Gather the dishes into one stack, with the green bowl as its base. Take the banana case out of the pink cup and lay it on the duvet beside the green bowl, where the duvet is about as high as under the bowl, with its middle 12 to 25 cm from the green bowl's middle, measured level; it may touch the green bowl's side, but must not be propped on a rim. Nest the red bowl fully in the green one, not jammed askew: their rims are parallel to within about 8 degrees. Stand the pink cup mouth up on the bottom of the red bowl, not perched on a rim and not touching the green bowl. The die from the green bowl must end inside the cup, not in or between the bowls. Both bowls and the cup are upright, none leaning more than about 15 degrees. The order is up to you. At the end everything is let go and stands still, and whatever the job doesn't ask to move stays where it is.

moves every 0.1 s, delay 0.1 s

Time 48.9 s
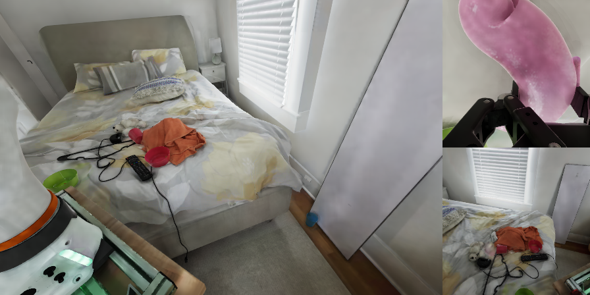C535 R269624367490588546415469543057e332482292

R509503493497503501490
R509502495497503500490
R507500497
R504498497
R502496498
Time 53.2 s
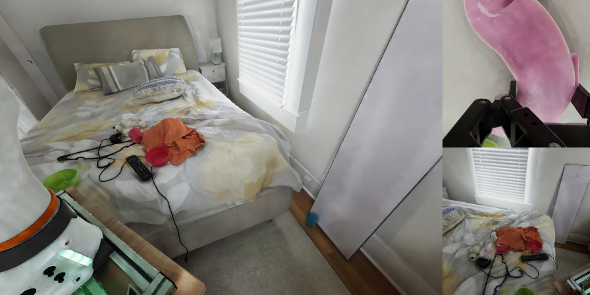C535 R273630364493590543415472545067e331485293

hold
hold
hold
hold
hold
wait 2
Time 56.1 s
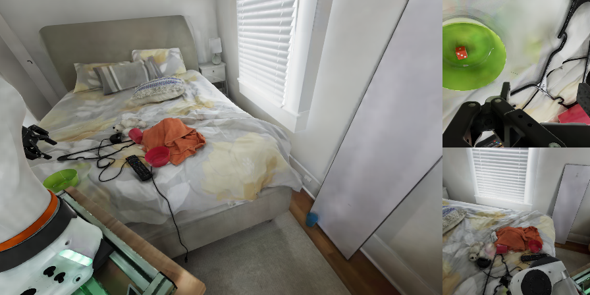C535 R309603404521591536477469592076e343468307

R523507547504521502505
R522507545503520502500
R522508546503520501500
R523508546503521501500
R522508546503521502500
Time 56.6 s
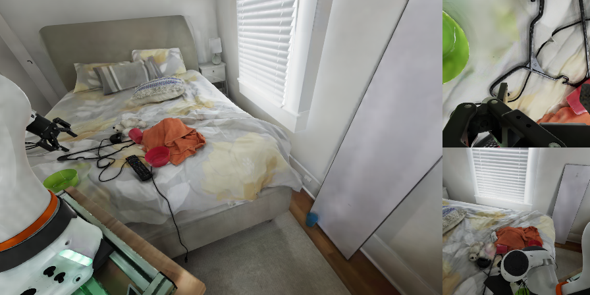C535 R321604420528591530501468595082e341472317

R522509547503521502500
R522510547503521502500
R522510546503520502500
R522510547503520501500
R523510547503521501500
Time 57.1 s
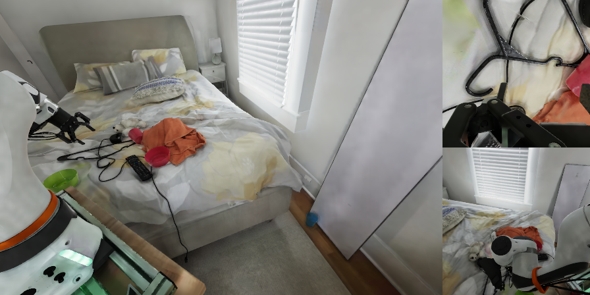C535 R332606434533592524524468592082e342478327

R522510547503521501500
R523511548503521501505
R523512548503521501505
R523513547503520501500
R523515548503521501500e505543536
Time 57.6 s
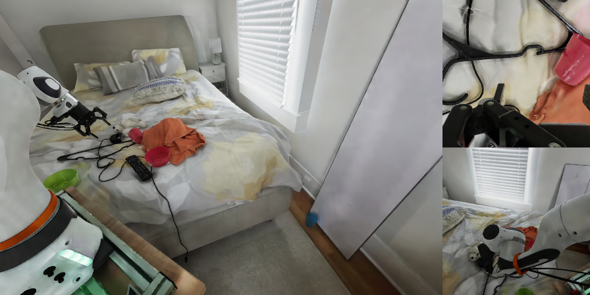C535 R342607446536592517543468584087e343484337

R524517547503521501500e507546536
R523516546503519500500
R517514538503514499500
R514513534504513498500
R512512530504512498500e504538519
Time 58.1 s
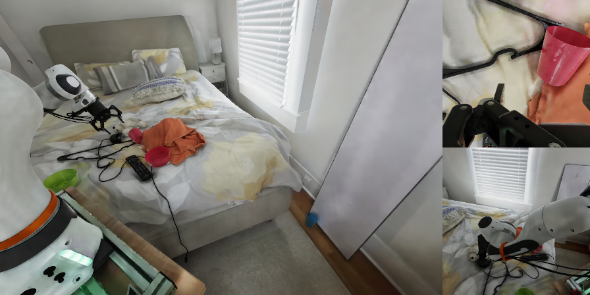C535 R352611459535593508562471573087e347495349

R510511528503511498500e504537517
R511510527503510498500
R510510525503509497500
R510509522503508497500
R509508520503507498500
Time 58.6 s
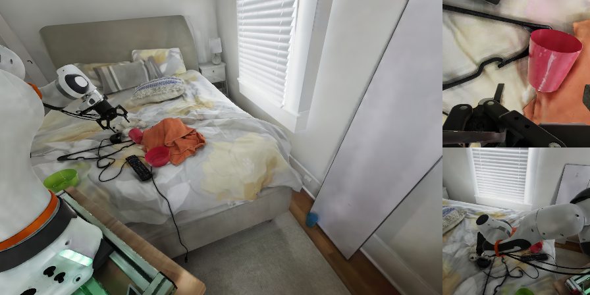C535 R355613465535594504569471566087e349502353

R508507519503507498500e503528509
R508507518503507498500e503528508
R508506518503506497500
R506507515503504497500
R504506512503503497500
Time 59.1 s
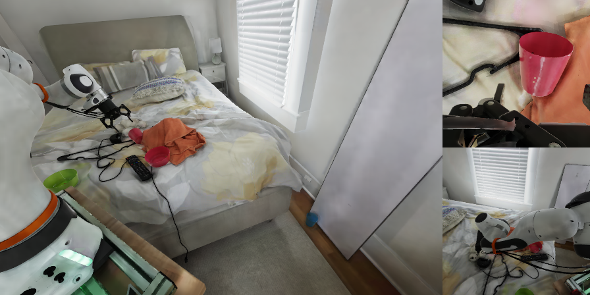C535 R358614468535594503573471562087e350507356

R504505510503503497500
R504504509503503497500
R504503509503503497500
R504503509503503497500
R504503508502503498500
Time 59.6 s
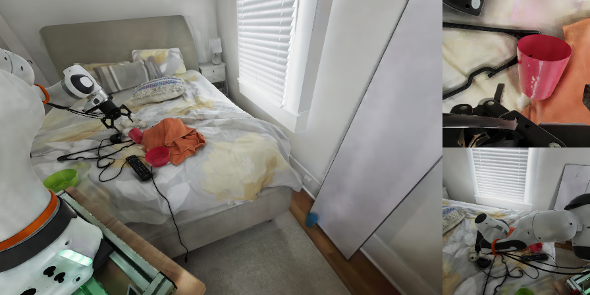C535 R358615470535593503573470561087e350509356

R503503506
R502502504
R501500502
hold
R500498499
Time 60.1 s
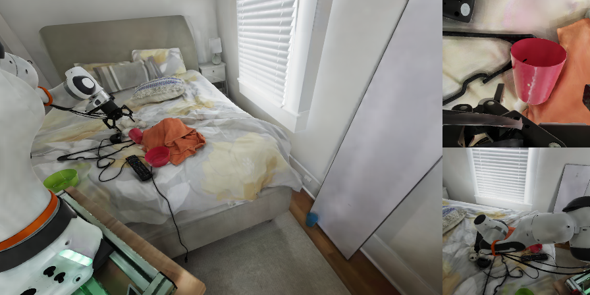C535 R359616472537593504574468559087e351512358

R500498498
R500498498
R500499498
R500499498
R500499498
R500499498
R500499498
R500499498
R500499498
R500499498
R500499498
R500499498
R500499498
R504513502
R507527506501500501500
R507528506
R508536511
R507540517504499502500
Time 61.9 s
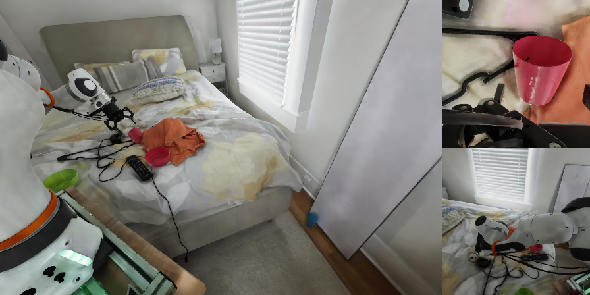C535 R360619470537593502575469559087e351513358

R504542521504499502500
R503542523504499502500e519544514
R500533521504499502500e516538512
R498524519504499502500
R496516516504499501500
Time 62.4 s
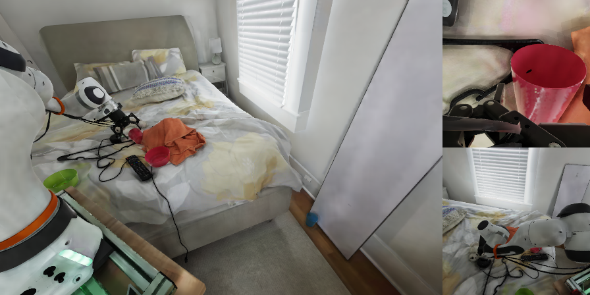C535 R363630472537593502575469559087e355520361

R495511514504499501500
R495509513504499502460
R497509512503500502460
R499509511503499501460
R500508509502499500460
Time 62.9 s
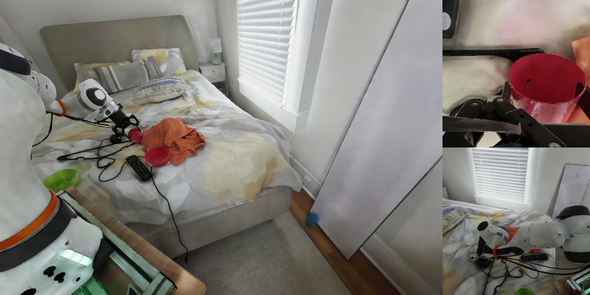C535 R362631474536593504575469558073e356523362

R499506506502499500460
R499506503501500500460
R499505500
R500505499
R500505498
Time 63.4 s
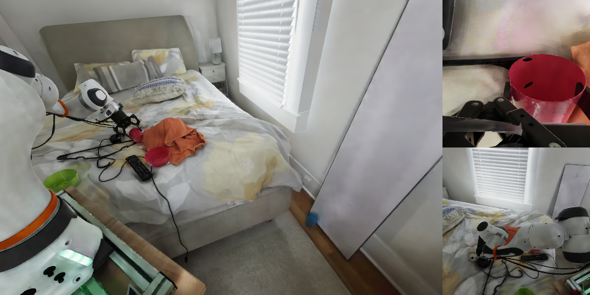C535 R362632476536593506575467558072e357525362

R500505498
R496487492
R493469487
R490451480
R488436473
R495432463500498506490
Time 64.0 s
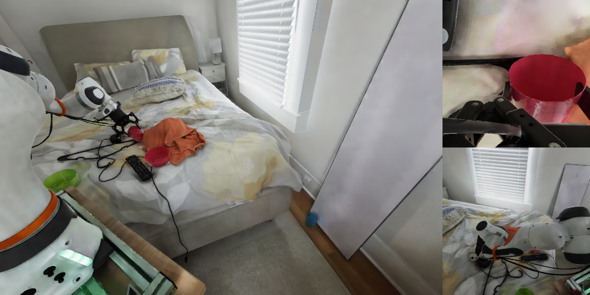C535 R361627477537592508574465557072e354522361

R505436454502495512490
R519453446504492517490
R530470438504490520490e492402458
R534483431504489522490
R531490428504487523490
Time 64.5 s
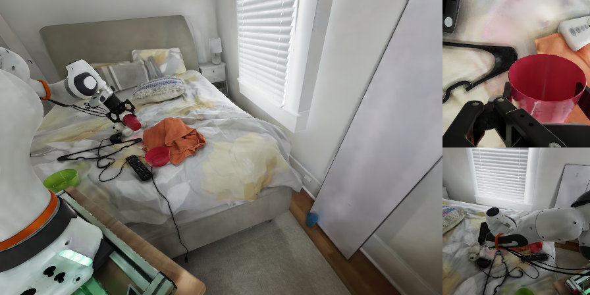C535 R365608475523595523575468558072e348501352

R525491427505486523490
R519487430505485524490
R514482434506483525490
R509477441507483524490
R501474451506484519490
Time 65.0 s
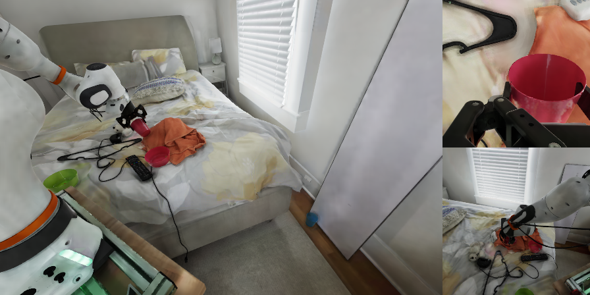C535 R381610461497594535576479562072e360480352

R500472454508483518490
R501474453510483519490
R501478449511482521490
R504479447512481523490
R505477448513481523490e556463480
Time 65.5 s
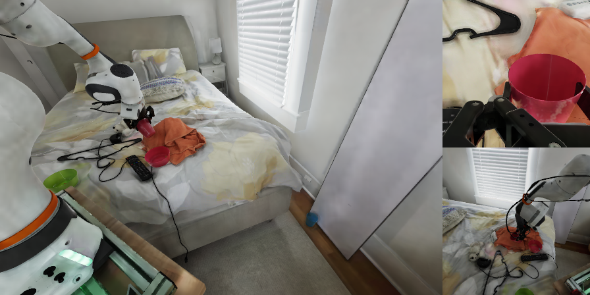C535 R390606454476587544573486567072e379468354

R505476448514481524490e554469482
R503476448515482524490
R501477449515483524490
R499480448515483524490
R498482448515483523490
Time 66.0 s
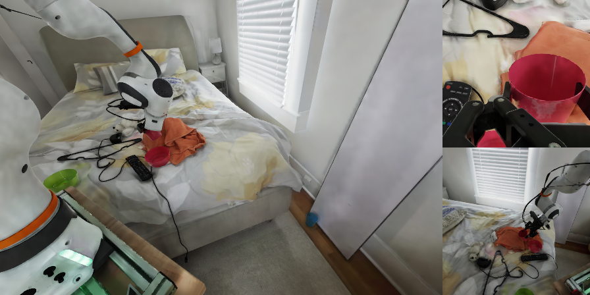C535 R403603442445566551563493577072e399463355

R497487449513483521490
R495492453511484519490
R490495458509485517490
R483495467506487512490
R481495473505488510490
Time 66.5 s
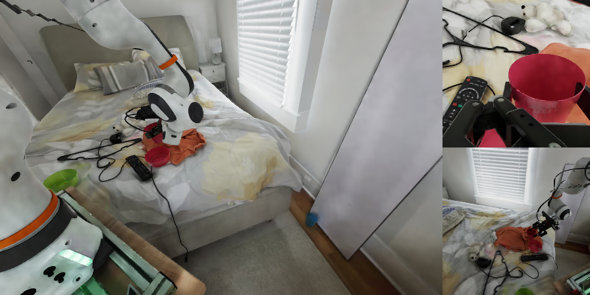C535 R412601431427543553556494583072e413467359

R479493476505488509490
R479492476504489509490
R482492476504490509490
R483492475504490509490
R483491475504490509490
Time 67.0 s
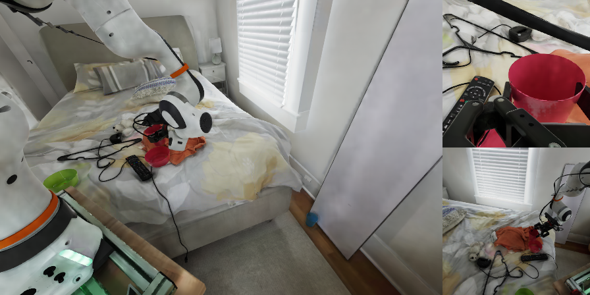C535 R414602427422535551552494585072e418473362

R483491476504490509490
R481491478504491508490
R479490481503491507490e508500498
R477490483502492505490e505496496
R475488485501492505490
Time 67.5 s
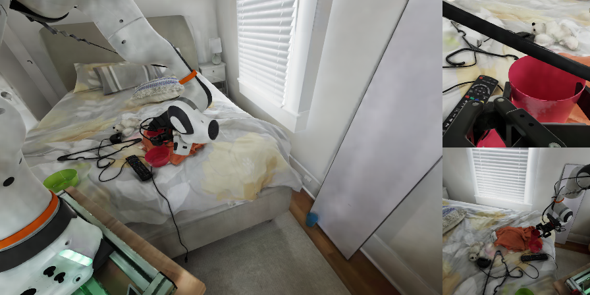C535 R417603425419530550550493586072e422476364

R475487485501493504490
R474487485501493504490
R478488487501495503490
R485489490501497502490
R492490493
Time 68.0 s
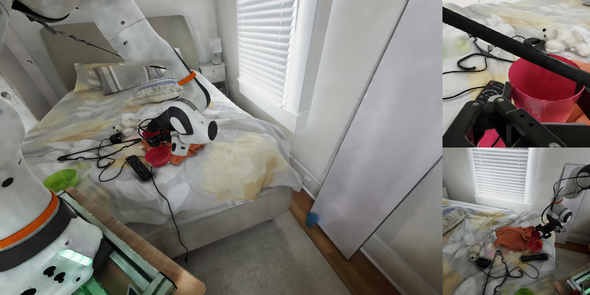C535 R412602422415527545545494589072e423477364

R498492495
R500494498
R501497499
R502501500
R502503500
